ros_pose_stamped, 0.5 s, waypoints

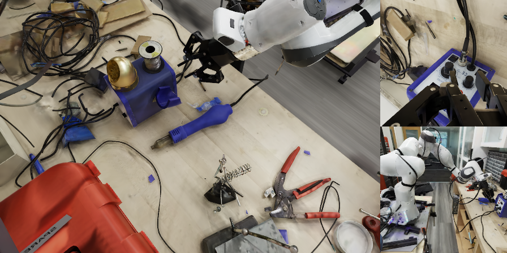R 604 62 95, 41 -57 -71, 4 79 -61, 31. Camera 901 413 653, -30 -34 -89, -74 67 -1
pose: {position: {x: 0.6041, y: 0.0623, z: 0.0953}, orientation: {x: -0.050, y: 0.923, z: -0.320, w: 0.206}}
gripper: {position: 0.0306}

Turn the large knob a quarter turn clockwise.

pose: {position: {x: 0.5945, y: 0.0432, z: 0.0928}, orientation: {x: -0.028, y: 0.923, z: -0.331, w: 0.195}}
gripper: {position: 0.0305}
